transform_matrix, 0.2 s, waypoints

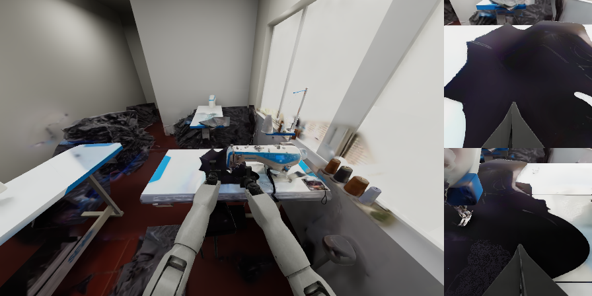R 758 -108 16, 89 2 -46, 2 -100 0, 0. L 820 115 17, 89 2 -45, 3 -100 1, 0. Base. Camera 148 59 666, 84 -1 -55, -1 -100 0
right matrix: 0.460 0.020 0.888 0.758 0.013 -1.000 0.015 -0.108 0.888 0.005 -0.460 0.016; gripper: 0.000
left matrix: 0.449 0.026 0.893 0.820 0.019 -1.000 0.020 0.115 0.894 0.008 -0.449 0.017; gripper: 0.000
base: 0.000 0.000 0.000

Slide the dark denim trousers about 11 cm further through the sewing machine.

right matrix: 0.470 0.024 0.883 0.765 0.008 -1.000 0.022 -0.107 0.883 -0.003 -0.470 0.014
left matrix: 0.462 0.026 0.887 0.825 0.014 -1.000 0.021 0.116 0.887 0.003 -0.462 0.013
